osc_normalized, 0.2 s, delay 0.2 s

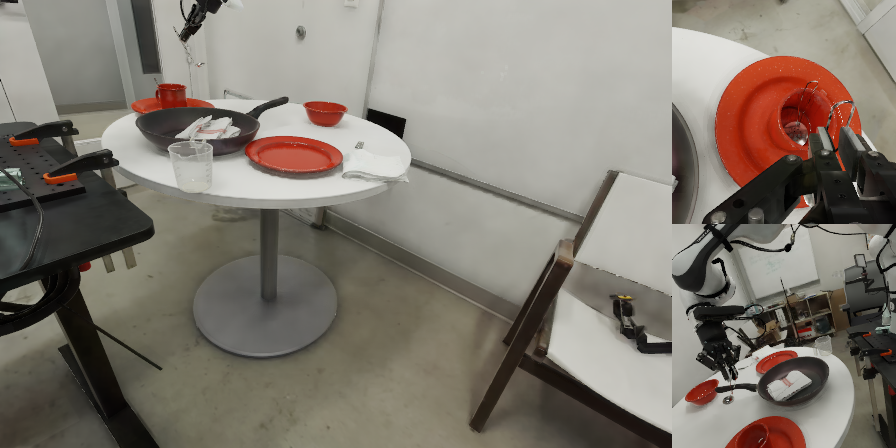R 611 321 238, -34 51 -79, 52 80 29, 13. Camera 15 -763 336, 69 50 -52, 64 -76 11

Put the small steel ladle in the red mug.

[-0.036, 0.079, -0.006, -0.020, 0.071, -0.036, 0.99]
